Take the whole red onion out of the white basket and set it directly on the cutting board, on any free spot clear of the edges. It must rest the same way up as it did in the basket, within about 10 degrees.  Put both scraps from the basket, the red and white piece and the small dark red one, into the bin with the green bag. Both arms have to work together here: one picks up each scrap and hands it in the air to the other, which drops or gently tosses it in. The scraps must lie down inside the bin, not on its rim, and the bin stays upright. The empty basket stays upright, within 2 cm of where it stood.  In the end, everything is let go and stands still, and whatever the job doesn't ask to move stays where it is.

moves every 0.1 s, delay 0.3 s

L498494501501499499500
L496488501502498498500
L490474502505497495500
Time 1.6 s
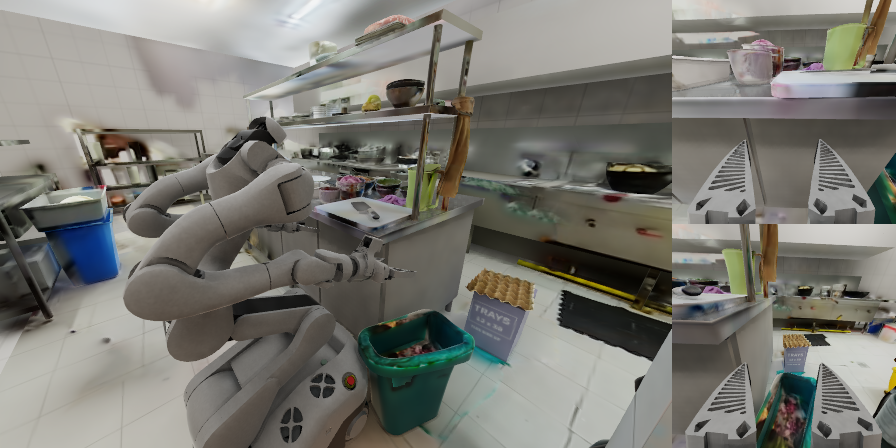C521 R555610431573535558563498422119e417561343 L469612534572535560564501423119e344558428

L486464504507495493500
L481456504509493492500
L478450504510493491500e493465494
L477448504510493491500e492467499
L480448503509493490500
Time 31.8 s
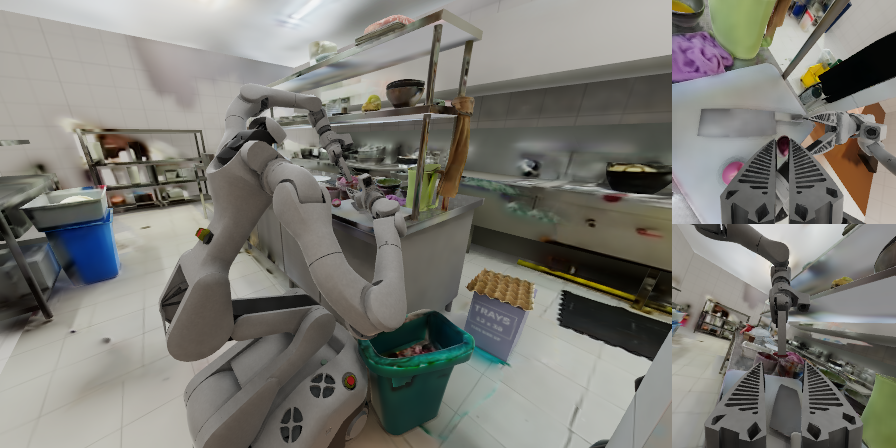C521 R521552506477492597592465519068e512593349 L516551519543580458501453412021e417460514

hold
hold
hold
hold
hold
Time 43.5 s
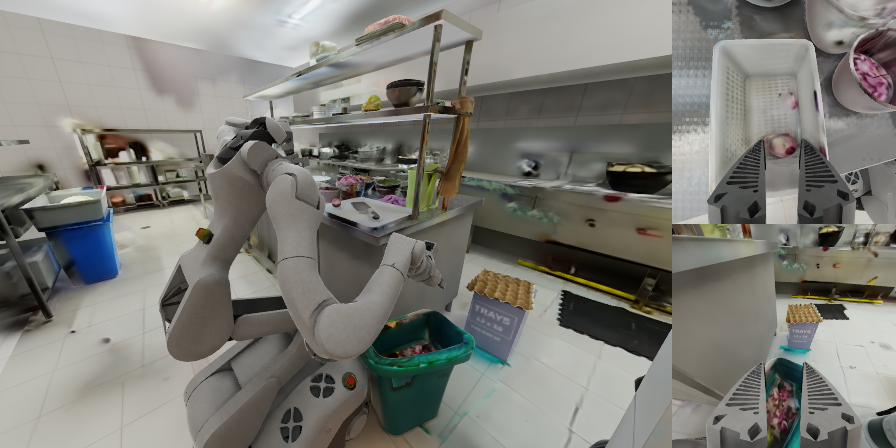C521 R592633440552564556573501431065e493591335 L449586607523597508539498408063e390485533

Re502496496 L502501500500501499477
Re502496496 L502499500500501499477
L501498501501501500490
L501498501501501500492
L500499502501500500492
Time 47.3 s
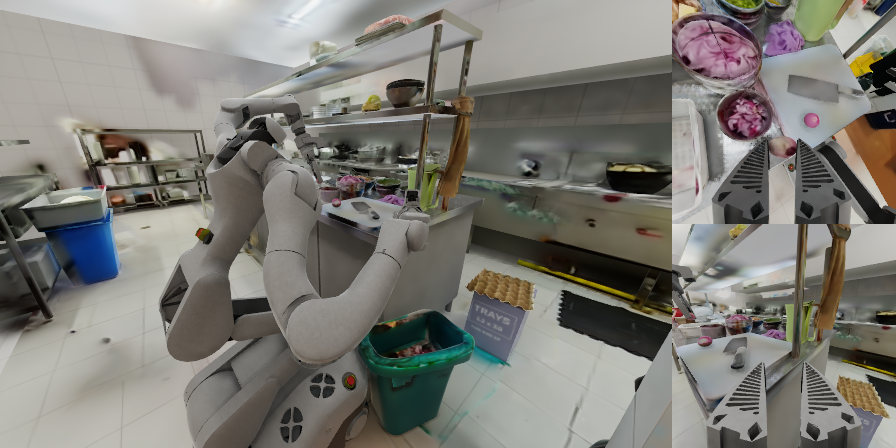C521 R565571462524519595597500476065e489583326 L480558559537591483520474406049e393469521

R475486525504492493500 L523496478497503498490
R475486526505491493500 L523496477497503497490
R475486525505491493500 L523497476496503498490
R477486524504492493500 L522498475496503498490e517490492
R477486525504492493500 L523498475496503498490e518490491
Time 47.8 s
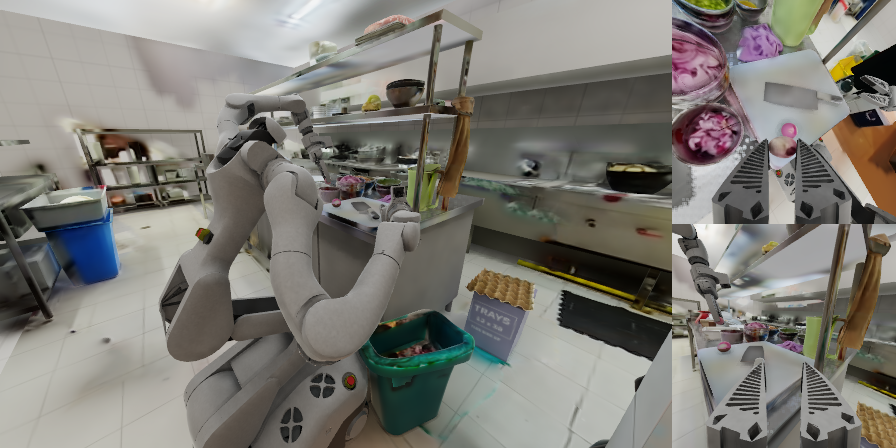C521 R553565475511510599599492489065e492585329 L492556546540588475514467407049e400465520

R477486525505493493500e516507514 L524495475497503498490
R478485524505493493500e516507515 L523496475496503498490
R478484524505492493500 L522498477497503498490
R478485524505492492500 L523497476496502497490
R477485524505492492500 L523497475496502498490
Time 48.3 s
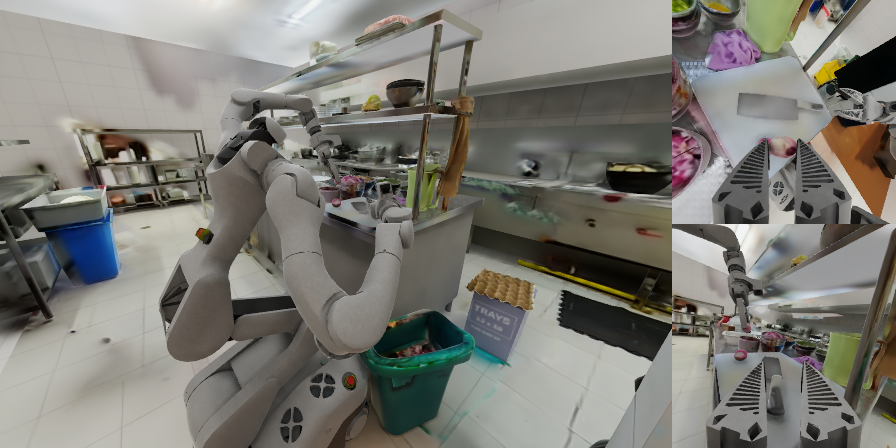C521 R540560487498502600598482502065e499588334 L504554533542584466508460409049e407462517

R479486523504493493500 L519499479497502499490e517495493
R484487519504495494500 L514500485498502499490e514495492
R488488515504496495500 L511499489
R494492509502497496500 L506499493499501499490
R495493507502498497500 L504499496
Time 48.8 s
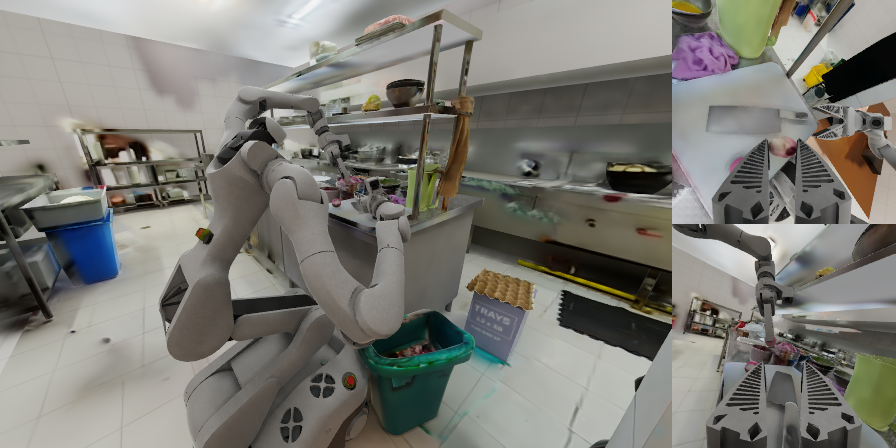C521 R528555499484496599595472514065e508589341 L515552522543581460502454411049e414461516

R492495508502497497500 L503499496
R493494508502498497500 L503500496
R495494507501498497500 L502500497499500500490
R495495505 L502500497
R496497504501499498500 L502499497
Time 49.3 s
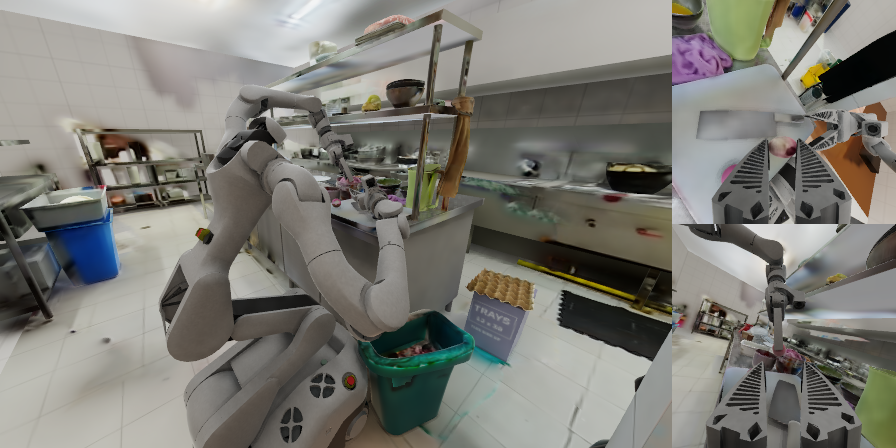C521 R524553504479493597593467518065e512591346 L517552519544580458501454411049e416460515

R496499504 L502499498
R496497505501499498500 L501499498
R496497505 L500499498
R498496503501499499500
R499497502 Le502497496
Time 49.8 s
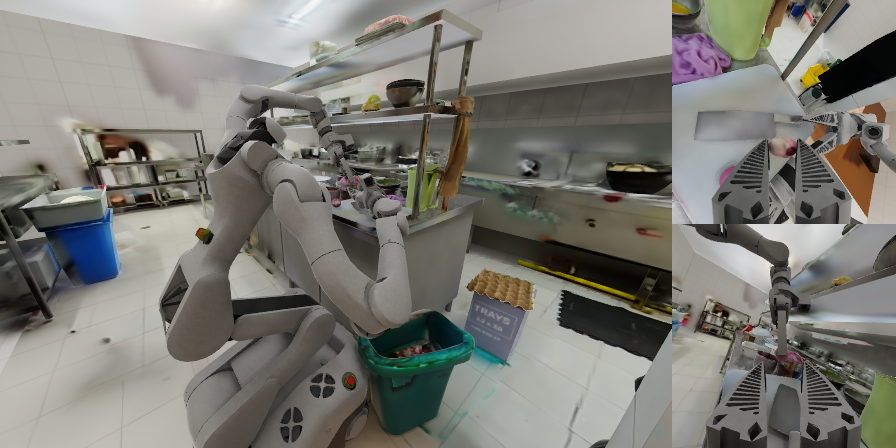C521 R522552506477492597592465519065e514591348 L518552518543580458501453412049e417460514

R499499501 Le502497496
R498499501
hold
hold
hold
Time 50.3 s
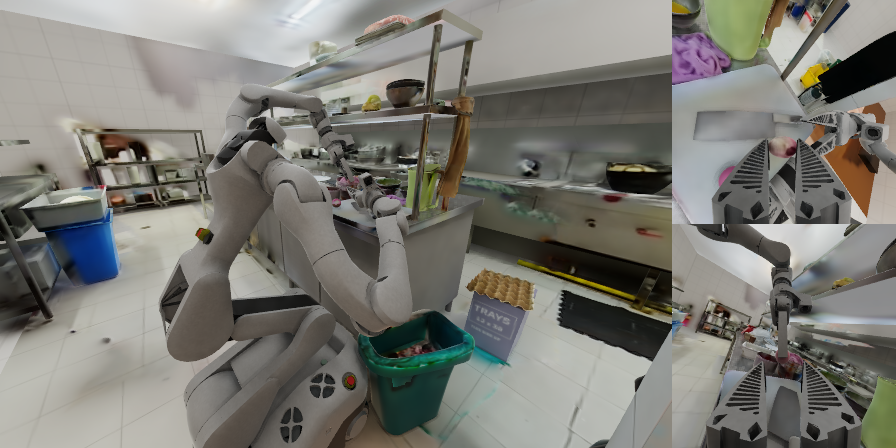C521 R521551507476492597591464520065e515591349 L518552518543580458501453412049e417460514

hold
hold
hold
R499500504
R498499508
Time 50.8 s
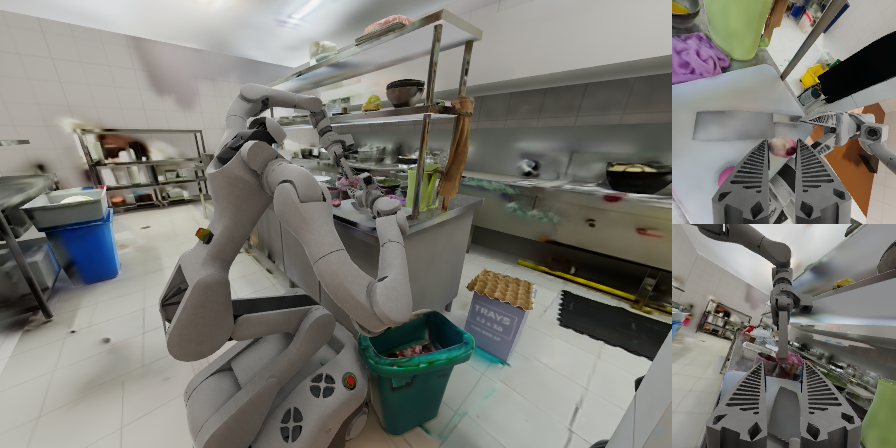C521 R521551507476491597591464520065e515591350 L518552518544579458501453412049e417460514

R498498515
R497498520
R500497515
R502496513500500499500
R501499513
R501498511
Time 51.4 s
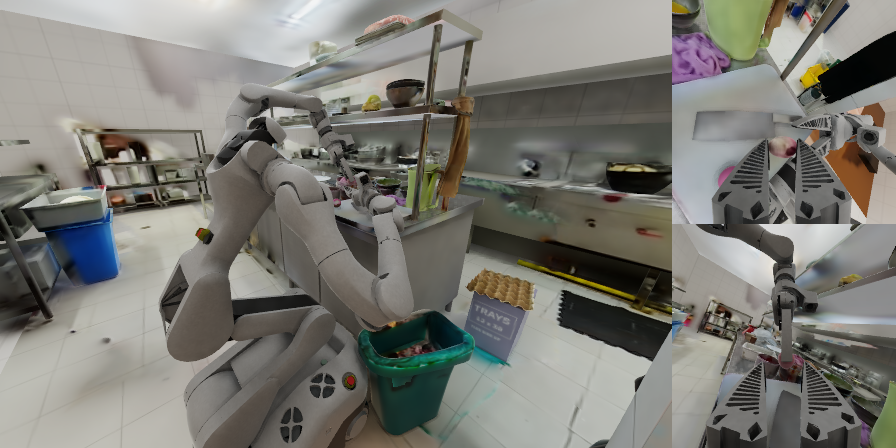C521 R518551513475492596591464521065e517593355 L518552518544579458501453412049e417460514

R501498509
R501499507
R502500506
R502500506
R502500506
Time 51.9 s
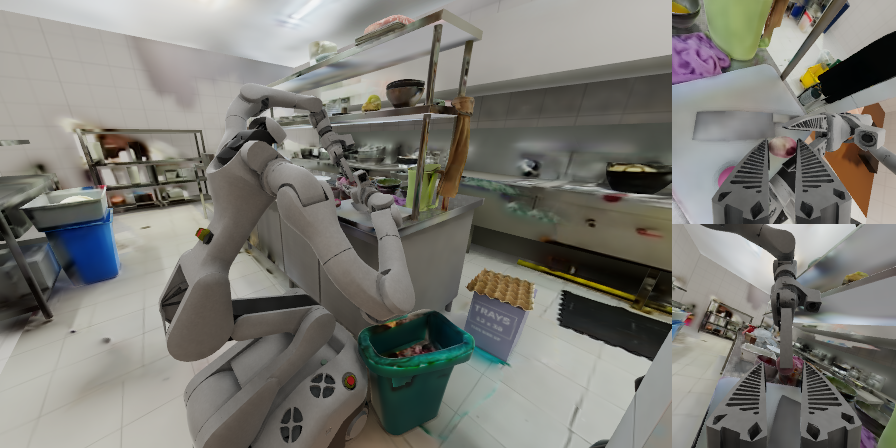C521 R517550518474492596591463521065e519594360 L518552518544579458501453412049e417460514

R502500506
R502501505
R503501503500501500460
R503501501500501500460
R503501501500501500479
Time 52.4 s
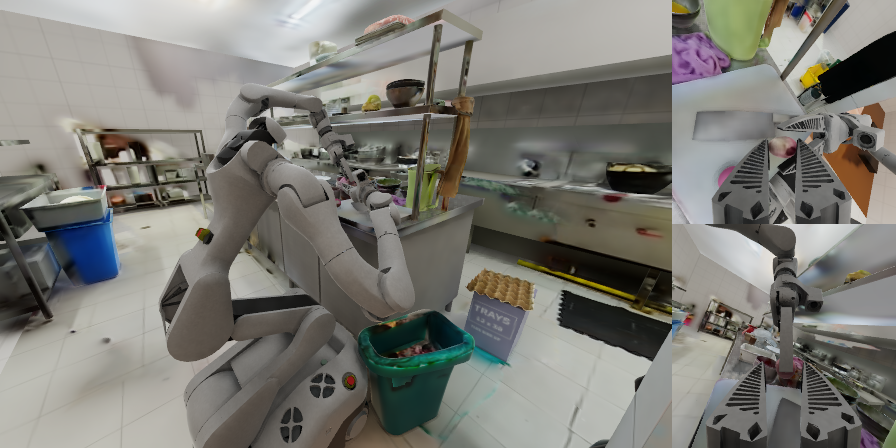C521 R516550521474492596591463521065e520594363 L518552518544579458501453412049e417460514

R501501500500500500494
R501501500500500500494
R501501500500500500494
R501501500500500500504
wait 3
L501500501500500500516
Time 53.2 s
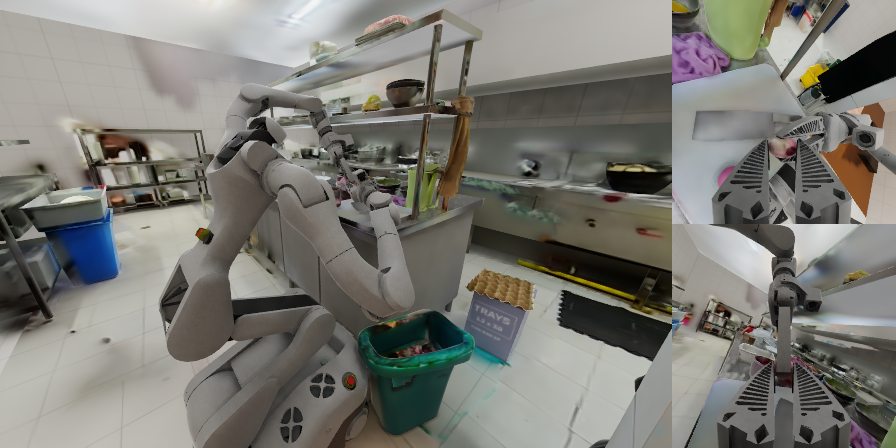C521 R517550521475491596591463520031e520594363 L518552518543579458501453412049e417460514

L501500501500500500516
L500501500500500500512
L499502499
hold
hold
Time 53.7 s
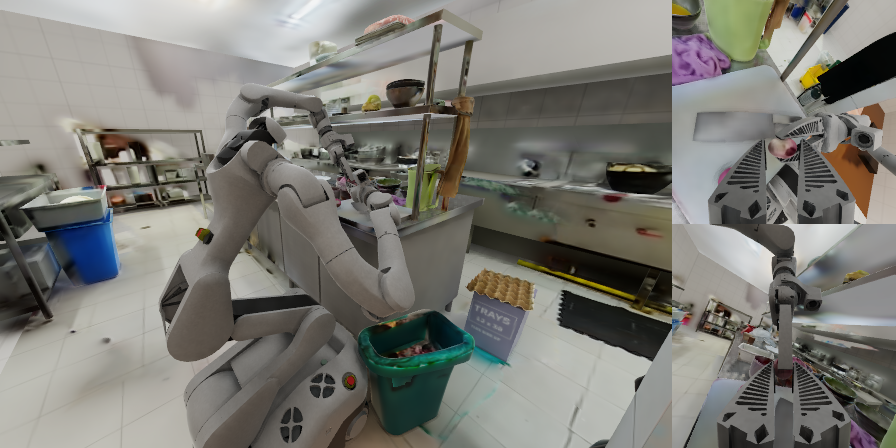C521 R517550521475491596591463520031e520594363 L518551518544579458500453412062e417460514

hold
L498497502
L496492504
R502502497499501501500 L490485509
R504503495 L486480511
R510504488498503503500 L481480512
R514505483497505504500 L479481513
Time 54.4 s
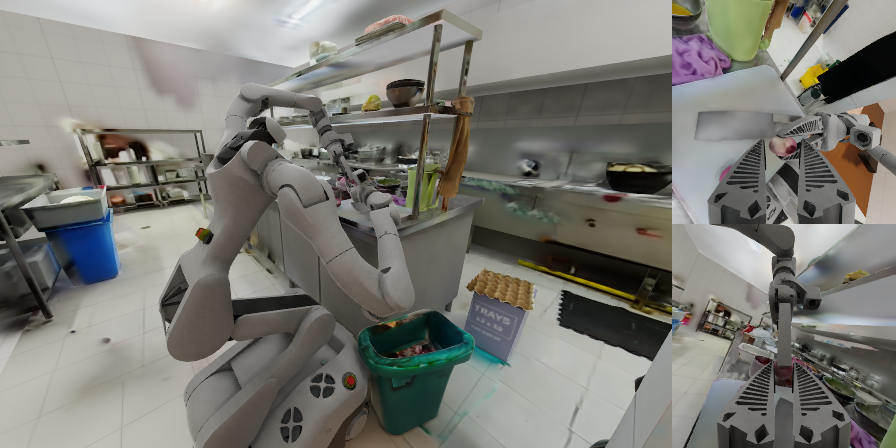C521 R517550521475492596591463520031e520594363 L517550519544579457500453412063e416460514

R517511478495506505500 L477486513
R519513475495507506500 L476490512
R519515474495507506500 L478492510
R518516474495507506500 L481493508
R519516474494507506500 L486495505
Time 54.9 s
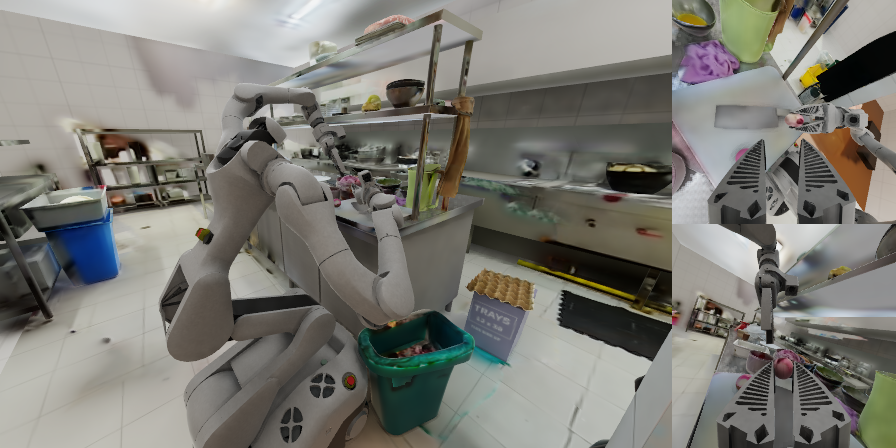C521 R525552513483495598594469514031e517592355 L507542525543579458500453412063e410459514

R519516474494506507500 L491496503
R519516474495507506500 L495498501
R519515474495507506500e478500485 L497499501
R519514475495507507500 L498500500
R519513475495507507500 L498500500
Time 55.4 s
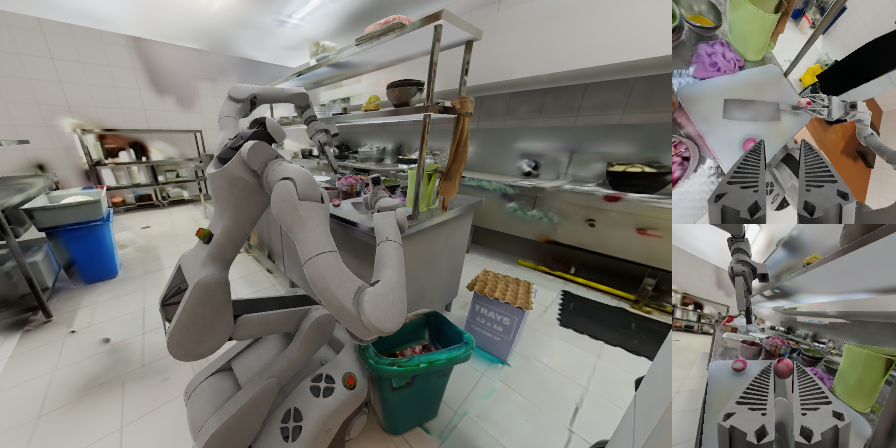C521 R537557500496502600597478504031e509590343 L500540529544579458500453412063e405460514

R519513474495507506500
R520513474496507506500
R519513474496507507500
R519512474495507507500
R520512474495507506500
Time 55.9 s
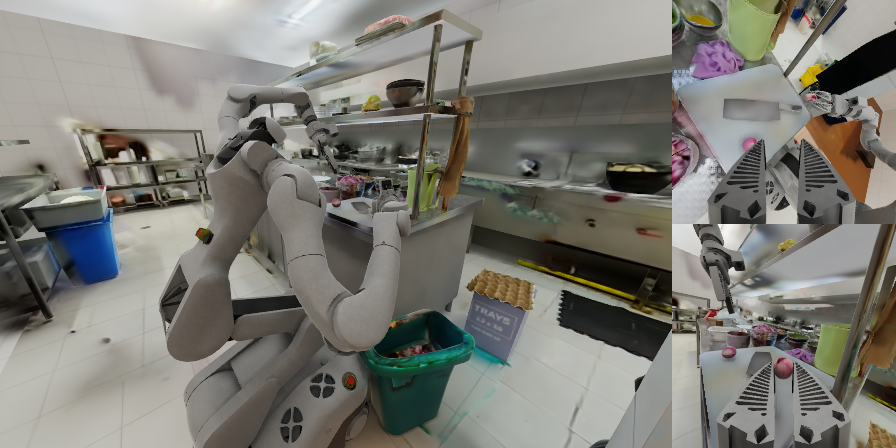C521 R548563486509510599599487492031e501589336 L500539529544579457500453412063e404460514

R521512474496507506500
R520512474496507506500
R521513474495507506500
R521517477495507505500
R519520479495508505500
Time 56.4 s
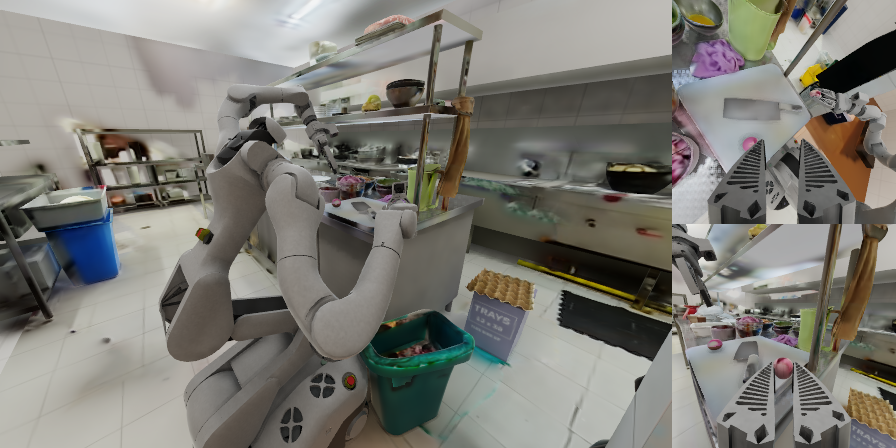C521 R559568473520519596598496481031e496588333 L500539529544579458500453412063e404460514

R517525482495508505500
R514528485494507504500
R513531487494507504500
R513533488494507504500
R514533487494507503500
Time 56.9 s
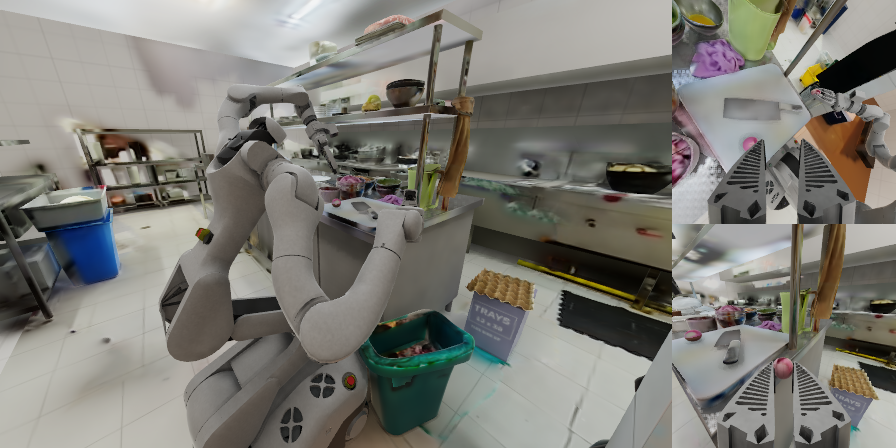C521 R568578462530530591595502468031e493587331 L500539529544579458500453412063e404460514

R514532487494507503500
R513532487494507503500
R514532487494507503500
R514532487494508503500
R514532488494508503500
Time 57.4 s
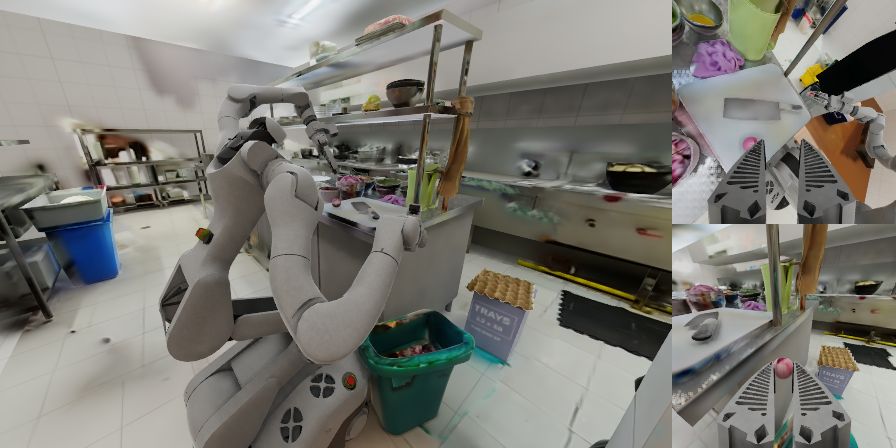C521 R575594457538541583590504457031e491587330 L500539529544579458500453412063e404460514

R514529489495507503500
R516528488495507503500
R516529488495507503500
R516528488495507502500
R515525489495507502500
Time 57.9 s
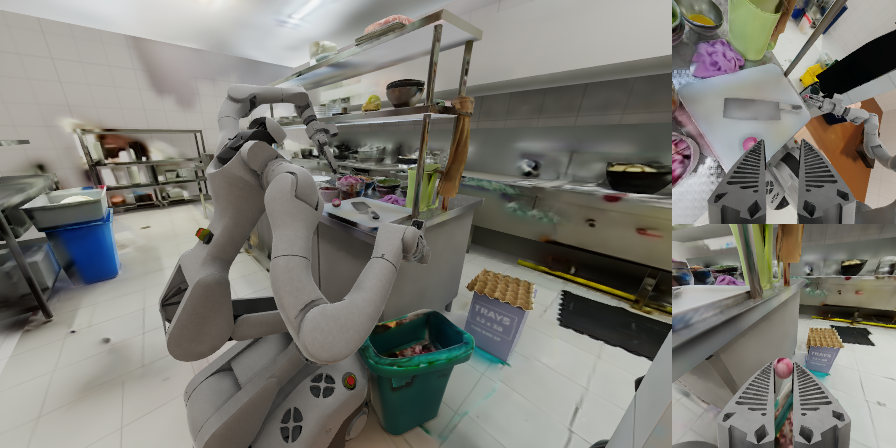C521 R581613450545553572583504444031e490589332 L500539529544579458500453412063e404460514

R513521491496506502500
R510516494497504502500
R506508497498503501500
R505506498499502500500
R505506498499502500500e504498499
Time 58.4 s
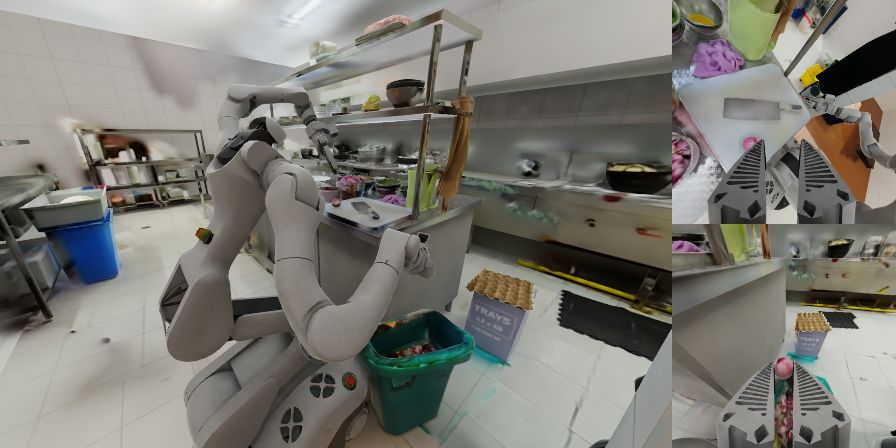C521 R587626444550561562577502436031e491591335 L500539529544579458500453412063e404460514

R507506497499503501500e506497499
R504506498
R504504499499501500500
R504502499
R505502499499501500500
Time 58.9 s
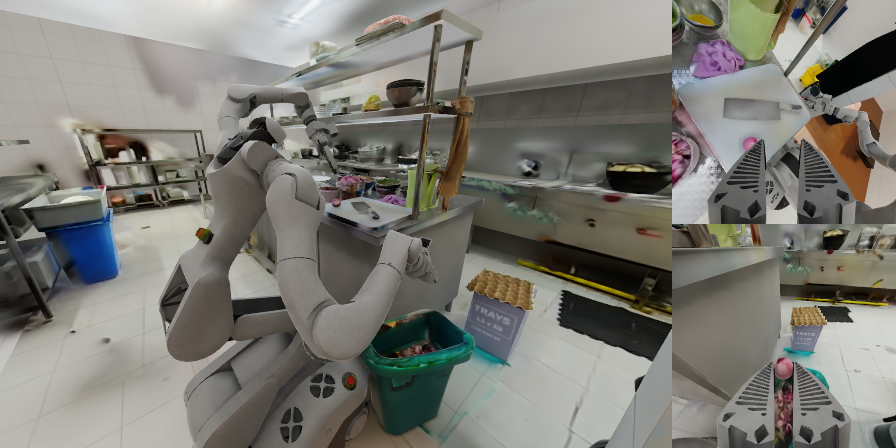C521 R589631443551563559574502433031e492592336 L500539529544579458500453412063e404460514

R505503499
R504502499499502500500
R503501500
R502499501e503496497
R501497502e503495495
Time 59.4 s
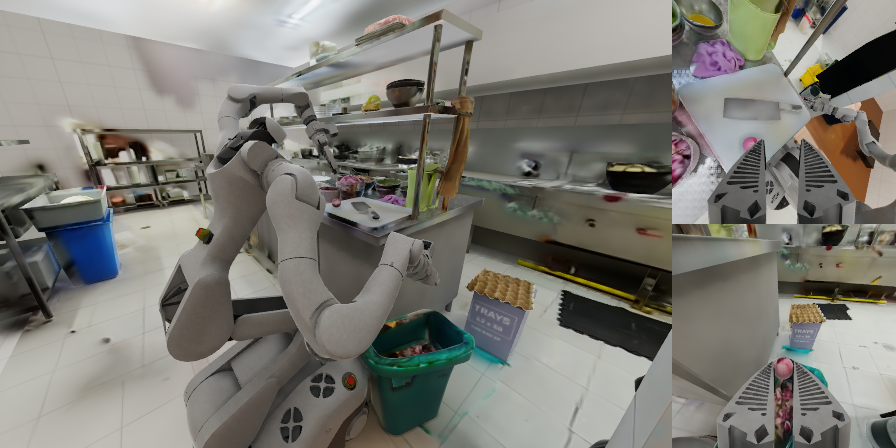C521 R590633442551565557573501432031e493592336 L500539529544579458500453412063e404460514

R501498500
hold
hold
hold
hold
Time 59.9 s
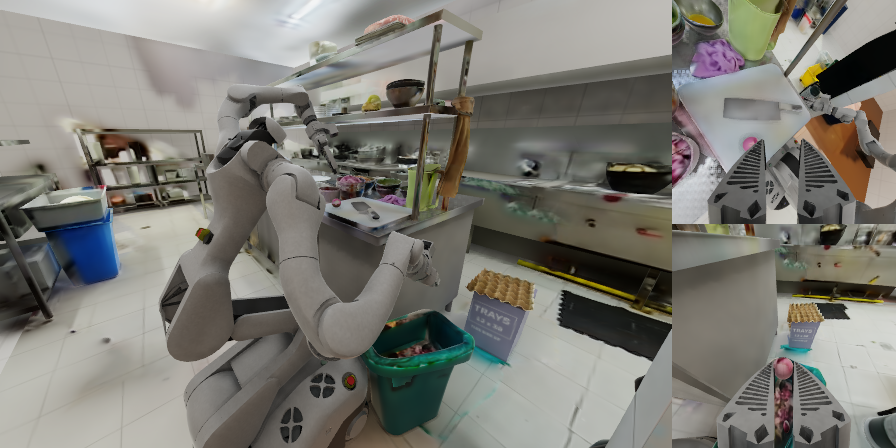C521 R590633442552565556573501431031e494591336 L500539529544579458500453412063e404460514

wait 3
R501500500500500500540
R500500500500500500540
R500500500500500500531
R500500500500500500511
R500500500500500500505
hold
hold
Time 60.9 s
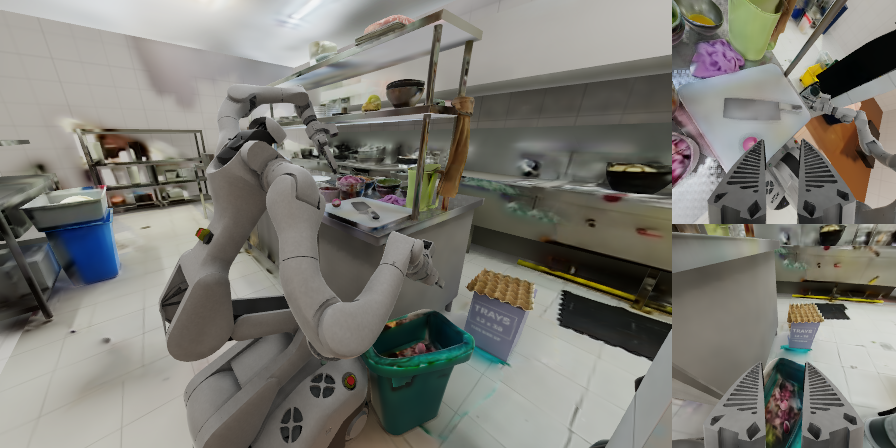C521 R591633442552565556573501431076e494591336 L500539529544579458500453412063e404460514

hold
R498496499
R497492497
R491485493
R487479491
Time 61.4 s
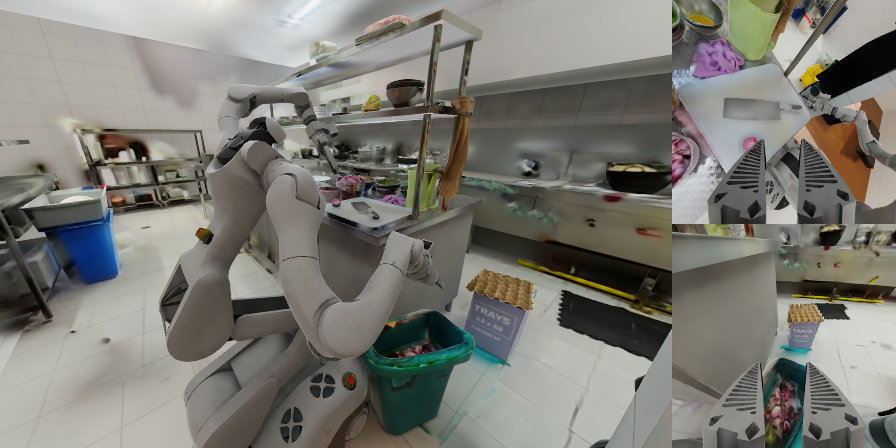C521 R591632442552564556573501431076e494591336 L500539529544579458500453412063e404460514

R484477490e500490488
R485477490e501486484
R489485492
R491492495
R494498497e500492491
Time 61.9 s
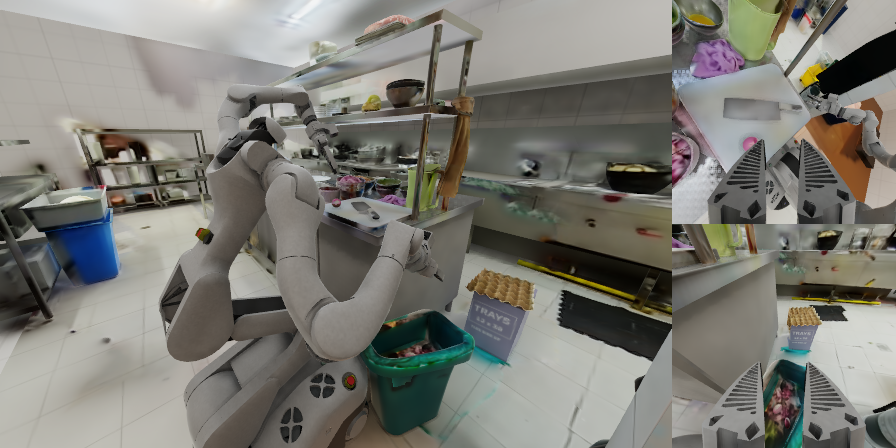C521 R587621438553564556572502431076e494589333 L500539529544579458500453412063e404460514

R497501499e500492492
hold
hold
hold
hold
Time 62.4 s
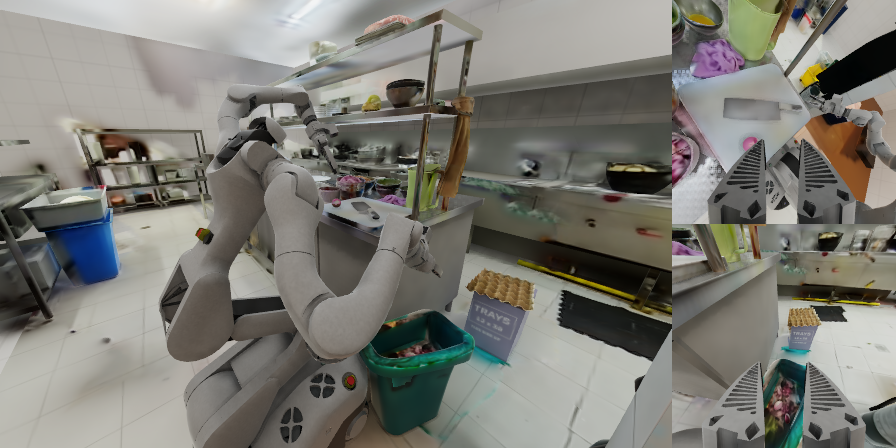C521 R584618436552564556573501431076e495585329 L500539529544579458500453412063e404460514

hold
hold
hold
hold
hold
